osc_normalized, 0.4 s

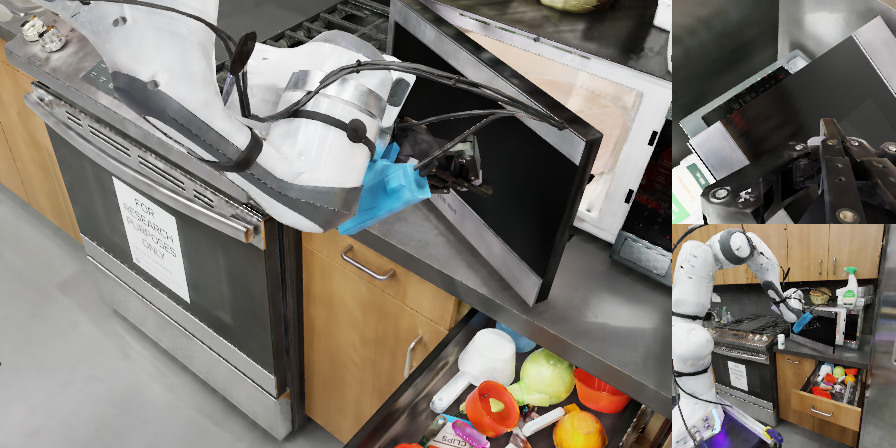R 719 -139 228, 72 -46 -52, -11 66 -74, 0. Camera 127 -497 746, 52 54 -66, 73 -68 2

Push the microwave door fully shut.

[0.308, -0.107, -0.067, -0.007, -0.016, 0.001, 0.98]
